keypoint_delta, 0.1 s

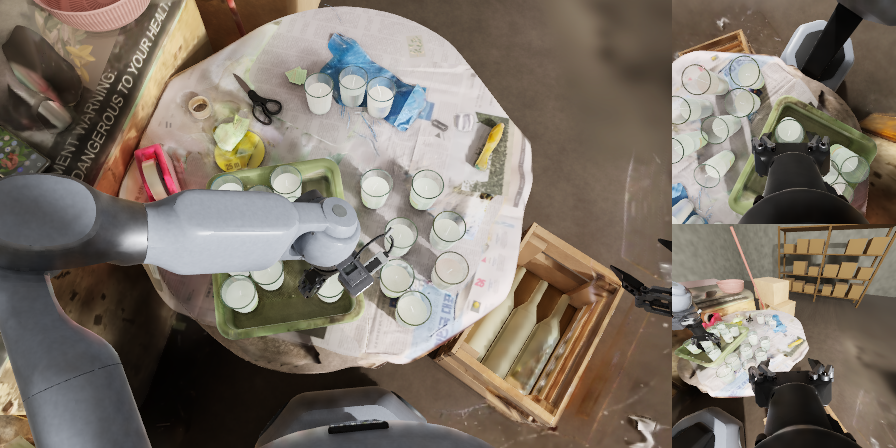R 460 717 221, -35 58 74, 89 -4 45, 90. L -12 950 238, 0 100 0, -79 0 -61, 83. Camera 1038, 0 94 35, 100 0 0

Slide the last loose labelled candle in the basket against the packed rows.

L499506500524501518476501481
